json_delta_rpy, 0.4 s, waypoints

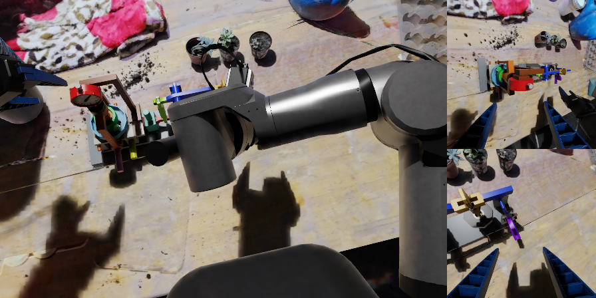R 407 -119 135, 37 -38 -85, -39 -89 23, 65. L 479 222 284, 26 -50 -83, 1 -86 52, 68. Camera 144 -7 841, 30 -6 -95, -21 -98 0

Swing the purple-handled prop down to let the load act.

{"right": {"position": {"x": 0.5, "y": 1.9, "z": -27.0}, "rotation": {"roll": -21.6, "pitch": 0.7, "yaw": 15.4}, "grip": 0.65}, "left": {"position": {"x": 0.0, "y": 0.1, "z": -0.2}}}
